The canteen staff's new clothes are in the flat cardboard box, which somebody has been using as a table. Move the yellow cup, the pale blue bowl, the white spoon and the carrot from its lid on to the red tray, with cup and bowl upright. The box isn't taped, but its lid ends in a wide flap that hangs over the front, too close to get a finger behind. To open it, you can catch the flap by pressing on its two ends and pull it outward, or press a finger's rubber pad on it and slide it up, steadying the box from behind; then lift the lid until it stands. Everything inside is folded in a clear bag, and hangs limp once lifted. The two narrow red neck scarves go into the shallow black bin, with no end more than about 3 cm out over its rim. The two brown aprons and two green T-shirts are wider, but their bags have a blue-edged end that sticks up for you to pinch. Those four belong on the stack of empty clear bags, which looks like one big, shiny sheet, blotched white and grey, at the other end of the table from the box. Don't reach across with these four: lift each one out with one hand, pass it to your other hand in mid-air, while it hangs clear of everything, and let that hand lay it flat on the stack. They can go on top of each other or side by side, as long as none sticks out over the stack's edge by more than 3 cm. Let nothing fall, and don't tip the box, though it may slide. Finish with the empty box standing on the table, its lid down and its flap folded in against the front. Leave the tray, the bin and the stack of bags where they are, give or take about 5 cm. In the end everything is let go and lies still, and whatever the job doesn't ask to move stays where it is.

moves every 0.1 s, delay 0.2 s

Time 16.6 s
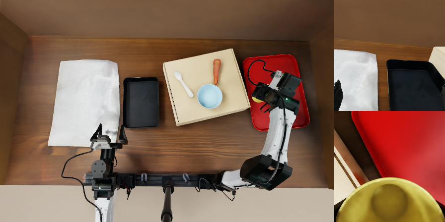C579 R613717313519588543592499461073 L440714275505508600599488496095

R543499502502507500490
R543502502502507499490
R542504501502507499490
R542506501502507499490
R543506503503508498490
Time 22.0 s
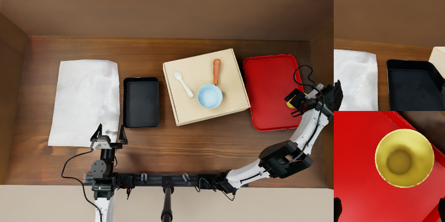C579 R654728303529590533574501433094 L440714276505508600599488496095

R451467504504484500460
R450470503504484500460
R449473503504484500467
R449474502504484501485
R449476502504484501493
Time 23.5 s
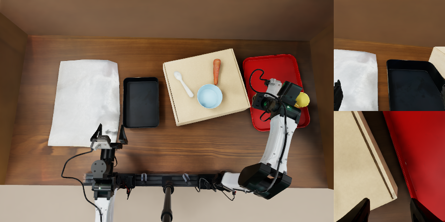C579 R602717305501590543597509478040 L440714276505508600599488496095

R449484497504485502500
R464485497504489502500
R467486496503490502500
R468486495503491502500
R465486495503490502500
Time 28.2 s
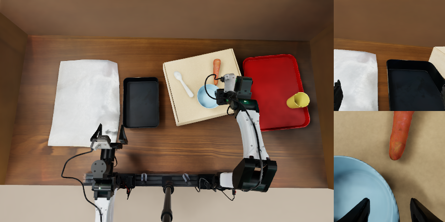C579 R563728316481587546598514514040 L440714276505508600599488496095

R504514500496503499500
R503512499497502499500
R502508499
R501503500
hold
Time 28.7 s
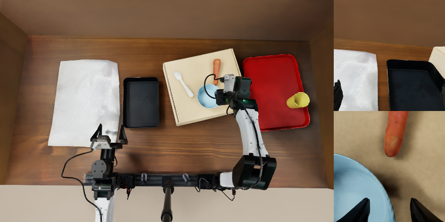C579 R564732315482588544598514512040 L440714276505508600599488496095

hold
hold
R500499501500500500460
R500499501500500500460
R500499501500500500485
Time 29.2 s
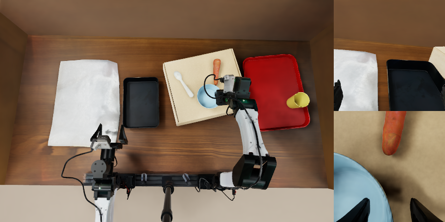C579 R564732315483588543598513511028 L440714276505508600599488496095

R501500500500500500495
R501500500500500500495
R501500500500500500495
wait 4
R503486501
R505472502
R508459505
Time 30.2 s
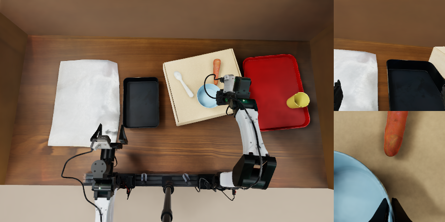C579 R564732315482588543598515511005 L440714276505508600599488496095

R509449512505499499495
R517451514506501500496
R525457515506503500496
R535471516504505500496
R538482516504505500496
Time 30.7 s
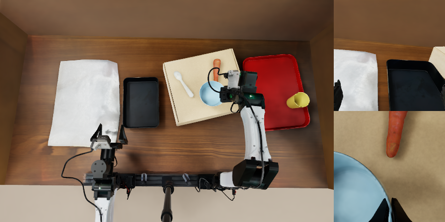C579 R566719315483590541599514510005 L440714276505508600599488496095

R540490516503506500496
R541492515503506501496
R540490516503506501496
R541489516504506501496
R540489516504505501496
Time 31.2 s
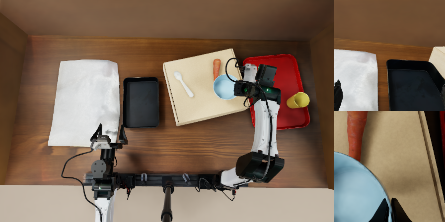C579 R583717320489590542599513499005 L440714276505508600599488496095

R540490515504505501496
R539490515504505501496
R539490515504506501496
R539490516504506501496
R540490515504506501496
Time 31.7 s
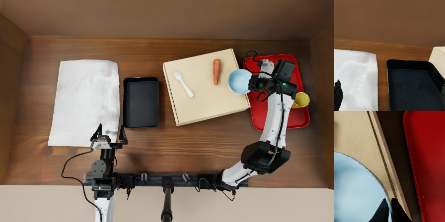C579 R598717325493590543599512489005 L440714276505508600599488496095

R541491515504506501496
R542491514504507501496
R542493514504507501496
R541496514504508501496
R539503513504508501496
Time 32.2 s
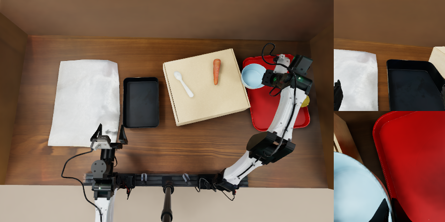C579 R616718331498590544597512478005 L440714276505508600599488496095

R537509512503509501496
R533516509503510501496
R531520508502510501496
R530522506502510500496
R530526506502510501496
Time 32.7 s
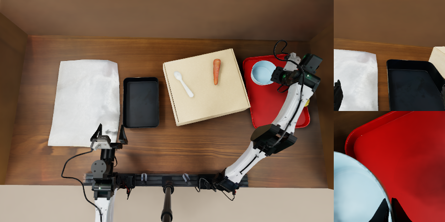C579 R629724335502589545595513470005 L440714276505508600599488496095

R529526505502510501496
R526527503501510501496
R522527502501508501496
R518525501501507501496
R513518498501505502496
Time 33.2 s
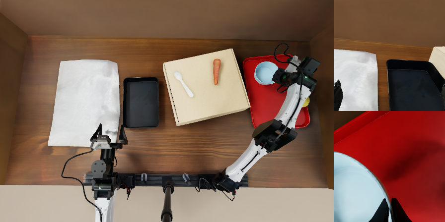C579 R639737339508589545591512460005 L440714276505508600599488496095

R509520496500504502496
R507519495500503502496
R506519495500503502496
R506512495500503502496
R506509495500503502496
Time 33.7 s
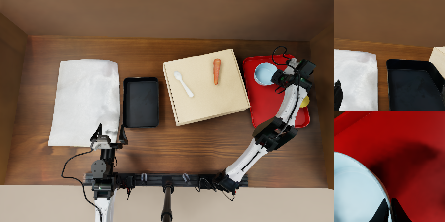C579 R642745340510588546589512457005 L440714276505508600599488496095

R506508496
R506511496
R506512496
R506513495
R505513495
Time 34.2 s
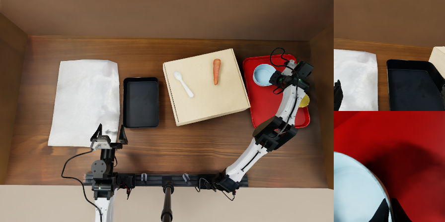C579 R642748340510588546589512456005 L440714276505508600599488496095

R505510495
R506506495
R506504495
R506504496
R506504496
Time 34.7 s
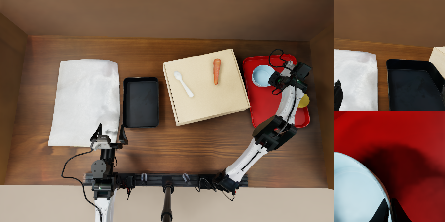C579 R642751340510589545589512456005 L440714276505508600599488496095

R506503496
R505503496
R502502497
hold
hold
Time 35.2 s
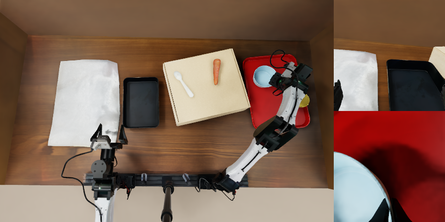C579 R643751339510589545588513454005 L440714276505508600599488496095

hold
R499501500500499500528
R499501500500499500528
R499499501500499499518
R500498501
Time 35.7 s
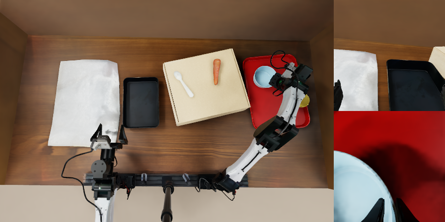C579 R643752338510589545588514454022 L440714276505508600599488496095

R500498501
R500498501
R499484496
R498471490
R495458486
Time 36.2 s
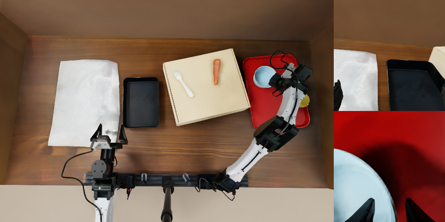C579 R643753338509589545588514454031 L440714276505508600599488496095

R495441486503499498500
R490431492505498495534
R483433496506497495534
R473444499504495495516
R466455500502495496500
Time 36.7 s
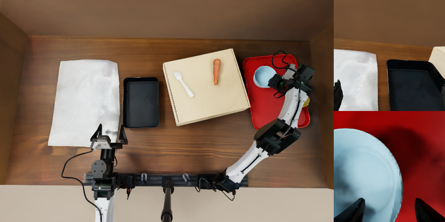C579 R640744333508590542588514454057 L440714276505508600599488496095

R458461503501494496500
R456461503501493496500
R459460502502494495500
R461459501503495495500
R460462500502496495500
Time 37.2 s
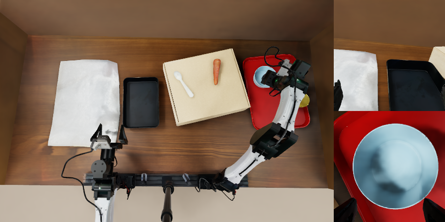C579 R626734333506590542592512462065 L440714276505508600599488496095

R459465500502496496500
R458469500502497496500
R458472499502497497500
R457473499502498497500
R457473499502498497500
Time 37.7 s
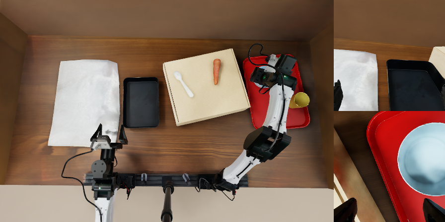C579 R611728335505590542595509470065 L440714276505508600599488496095

R457474499502498496500
R458475498502498496500
R459475497502498497500
R459475497502498497500
R460475498502498497500
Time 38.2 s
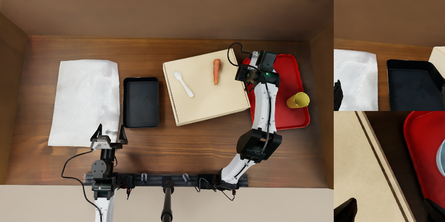C579 R594725337505591541597505477065 L440714276505508600599488496095

R459475498503498497500
R462474499503498497500
R468473499504499497500
R474471500505500498500
R485470502506502498500
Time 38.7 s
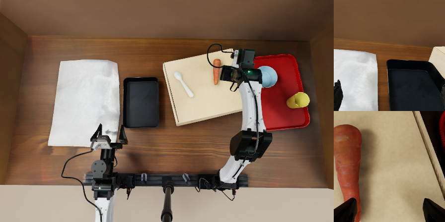C579 R575725337504593538599502485065 L440714276505508600599488496095

R488469502506502498500
R488469504507501498500
R487469504507501499500
R487471504507501499500
R488470504507501499500
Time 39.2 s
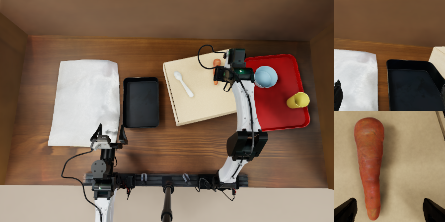C579 R568725336504593536599500487065 L440714276505508600599488496095

R489471504506501499500
R489471504506501499500
R490473504506501499500
R492476503505501499500
R495478503505501499500
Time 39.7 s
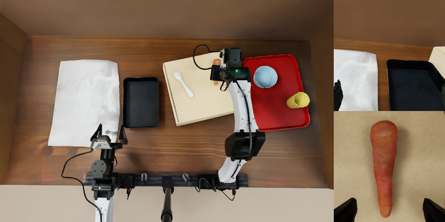C579 R564723337504593537599500489065 L440714276505508600599488496095

R497478504506501500500
R498479503505502500500
R498479503505502500500
R497479503505502500500
R497481502505501500500
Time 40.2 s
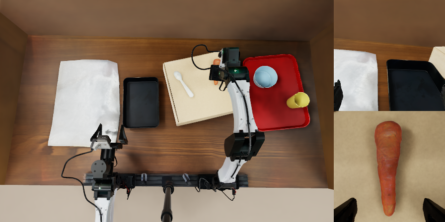C579 R563722337505593538599500489065 L440714276505508600599488496095

R498485501504501500500
R500488500
R501491500
R500495500
hold
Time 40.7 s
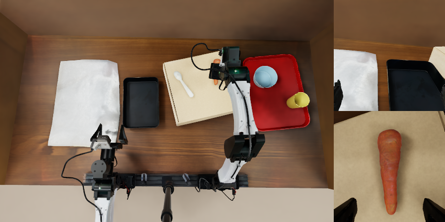C579 R562718338505591541599500487065 L440714276505508600599488496095

hold
hold
R500511506500499500500
R501521511
R501532514498498500500
R502545512495497499500
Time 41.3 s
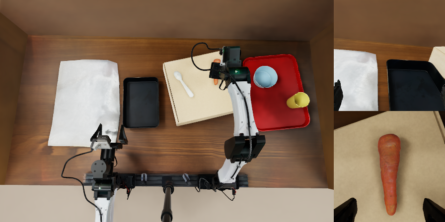C579 R562716339506590544599500487065 L440714276505508600599488496095

R502547507493497499500
R502552505491497499500
R502552503491498499500
R502553504491498499500
R502549500491498499500
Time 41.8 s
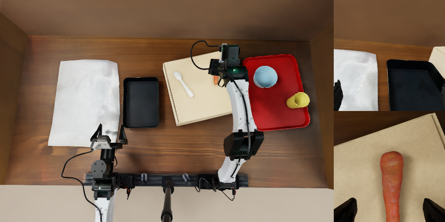C579 R562719345505587549599501488065 L440714276505508600599488496095

R503547498491498499500
R503545498491498500500
R503547498491498499500
R502548498491497499500
R501547498491497500500
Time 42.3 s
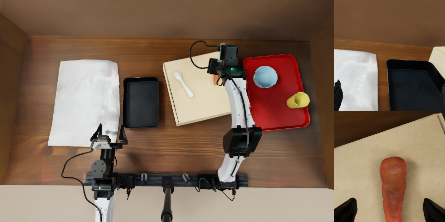C579 R562724348505587549599501488065 L440714276505508600599488496095

R502546497490497500500
R502546496490498500500
R502542496491498500500
R502536496493498500500
R502533496493498500500
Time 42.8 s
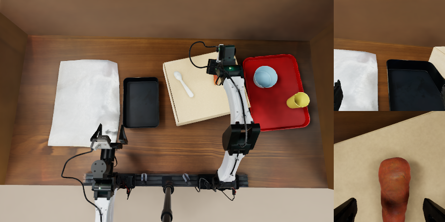C579 R562729349505588547599500488065 L440714276505508600599488496095

R502534494492498500500
R502535493492498500500
R502535493492498500500
R502531494492498500500
R502521496495499500500
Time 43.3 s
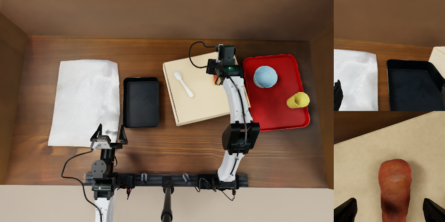C579 R562731349505588547599500488065 L440714276505508600599488496095

R502509498
R502500499
R502499499
R502499499
R502499499
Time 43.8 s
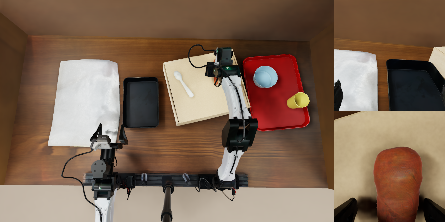C579 R562737348505591542599500490065 L440714276505508600599488496095

R502499499
R502499499
R502499499500500500460
R502499499500500500460
R500498499500500500467
R499499498499500500480
R499498498499500500481
R499498499499500500481
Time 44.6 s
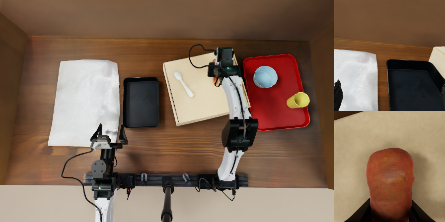C579 R563737348505590542599500490032 L440714276505508600599488496095

R499498499
R499498499
R499498500
R499498500
R499498500
R499498501
R499498502
R499498502
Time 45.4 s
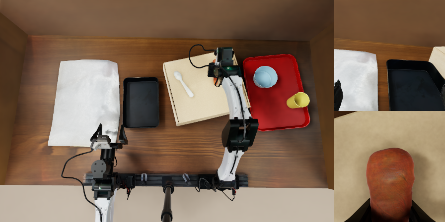C579 R563737348505591542600500490032 L440714276505508600599488496095

R499499502
R499499502
R499499502
R499499502
R499499502
R500499502
R500499502
R500499502
R499499502
R499499502
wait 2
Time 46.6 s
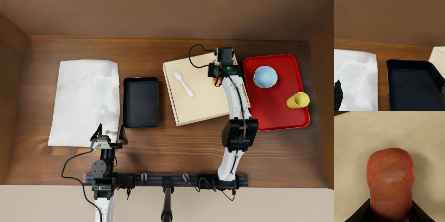C579 R563737347505591541600499490032 L440714276505508600599488496095

hold
R503485499
R506471497
R514461495502502500490
R521457494503504500490
R532465488503508500490
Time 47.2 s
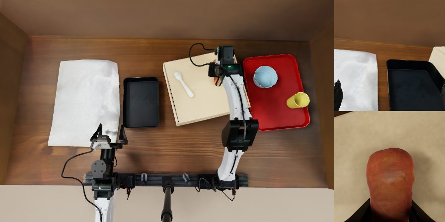C579 R563734347505592539599499490032 L440714276505508600599488496095

R539467486505511500490
R542471481505514500490
R543476476505516499490
R543481475504517499490
R543485474503517499490
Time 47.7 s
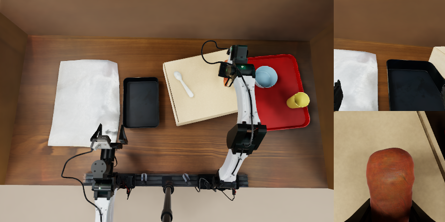C579 R574729343508592538598500481032 L440714276505508600599488496095

R544486475503517499490
R544485474503518499490
R544484474503518498490
R543484474503518498490
R543485474503518498490
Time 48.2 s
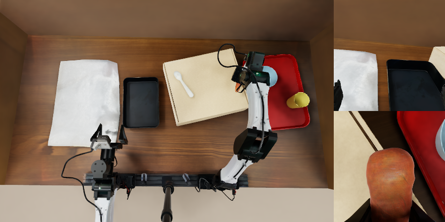C579 R592729334515592535592500461032 L440714275505508600599488496095

R543486473503518498490
R543487473503518498490
R543487472503518498490
R541491473503518498490
R541494473503518497490
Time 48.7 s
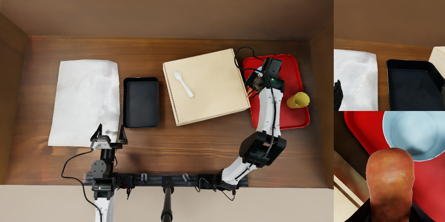C579 R607729327522592532583499445032 L440714275505508600599488496095

R538501474503518497490
R536506473502519497490
R533511474501519498490
R531515475501518498490
R528521477500517498490
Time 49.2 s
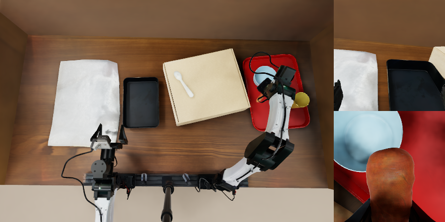C579 R624733318530591527568500427032 L440714275505508600599488496095

R525528476499516499490
R520534479498514500490
R515538479496512501490
R508531482496509501490
R504527485497506500490
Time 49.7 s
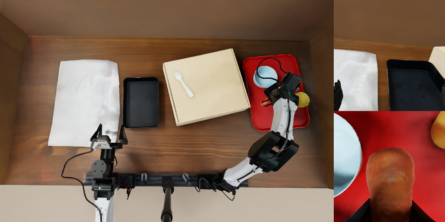C579 R634740314536590525555501417032 L440714275505508600599488496095

R503523488498505500490
R502524487497504500490
R502521486496504500490
R501519485496504500490
R502517487497504500490
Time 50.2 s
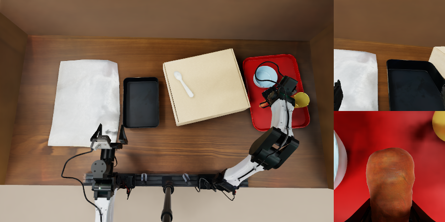C579 R636748313537590524552501415032 L440714275505508600599488496095

R502517487497504500490
R502518486497504500490
R501519486497504500490
R501518486496504500490
R501515486496504500490
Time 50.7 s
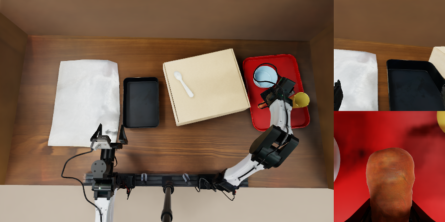C579 R636752313537590524552501415032 L440714275505508600599488496095

R501512487497504500490
R501509487497504500490
R501508487497503500490
R501509487497503500490
R501509487497503500490
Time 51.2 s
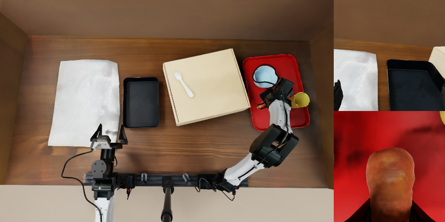C579 R636754313537590523552501414032 L440714275505508600599488496095

R502506490498503500490
R502502494
R501500497
hold
R500498501
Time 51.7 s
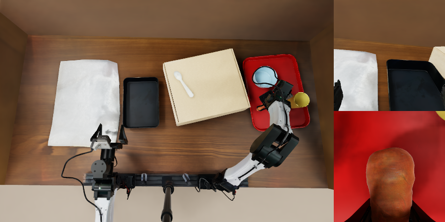C579 R636756309537591520550499413032 L440714275505508600599488496095

R500497501
R500497501
R500497501
R500497501
R500497501
R500497501
R500497501
R500498501
R500497501
R500498501
R500498501
R500498501
R500498501
R500498501
R500498501
R500498501500500500521
R500498501500500500521
R500498501500500500515
R500498501
